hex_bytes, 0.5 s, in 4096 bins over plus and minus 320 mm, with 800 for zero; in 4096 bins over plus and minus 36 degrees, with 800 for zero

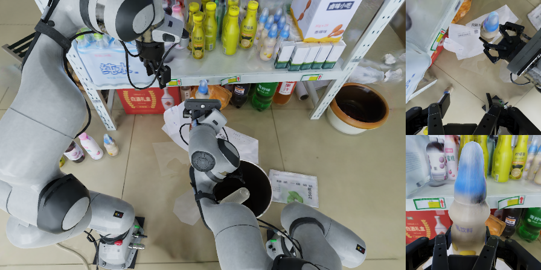R 9 757 616, -1 38 92, 100 1 0, 55. L -138 568 556, -3 100 3, 63 5 -77, 65. Camera 1138, 2 85 52, 100 -2 0

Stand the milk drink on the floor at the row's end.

7FE7FF7FE8078027FCD44A0F91C85B8087F9563433
